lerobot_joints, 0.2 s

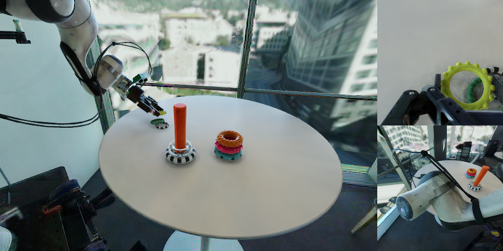R joints 34 51 10 -87 -70 109 -56, 624 299 37, 51 -65 -56, -69 -70 18, 67. Camera 212 -419 417, 55 68 -48, 78 -63 1
{"j1.pos": 33.9, "j2.pos": 51.5, "j3.pos": 10.1, "j4.pos": -86.9, "j5.pos": -69.8, "j6.pos": 108.9, "j7.pos": -56.3, "grip.pos": 76}

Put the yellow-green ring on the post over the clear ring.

{"j1.pos": 29.5, "j2.pos": 35.5, "j3.pos": 11.4, "j4.pos": -101.3, "j5.pos": -67.1, "j6.pos": 111.6, "j7.pos": -57.3, "grip.pos": 30}
